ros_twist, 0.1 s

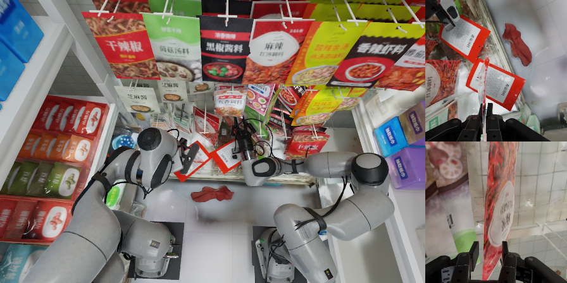R 586 -103 319, 94 23 23, -24 97 2, 36. L 327 161 411, 27 -13 -95, -87 40 -30, 6. Camera -37 23 1277, 45 1 -89, 4 -100 1

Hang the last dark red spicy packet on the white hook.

right_twist: {linear: {x: 0.008, y: 0.032, z: 0.000}, angular: {x: 0.02, y: 0.00, z: 0.57}}
right_gripper: {position: 0.035}
left_twist: {linear: {x: 0.000, y: 0.000, z: 0.000}, angular: {x: 0.00, y: 0.00, z: 0.00}}
left_gripper: {position: 0.000}
